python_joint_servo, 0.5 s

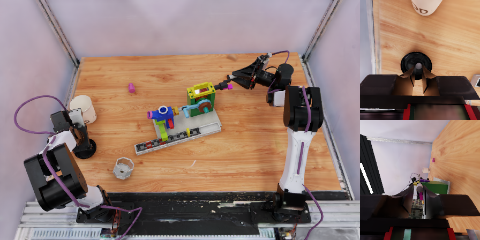R joints -6 137 80 63 -69 94, 512 -185 149, 44 90 4, 6 1 -100, 25. L joints 27 80 36 -17 6 11, 257 425 32, 47 13 -87, 25 -97 -1, 17. Camera -179 3 955, 51 4 -86, 1 -100 -4
right.servo_j([-0.105, 2.386, 1.402, 1.100, -1.209, 1.633])
right.gripper.move(0.025)
left.servo_j([0.474, 1.404, 0.635, -0.293, 0.101, 0.195])
left.gripper.move(0.017)

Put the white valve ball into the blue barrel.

right.gripper.move(0.024)
left.servo_j([0.423, 1.447, 0.857, -0.588, 0.256, 0.183])
left.gripper.move(0.000)
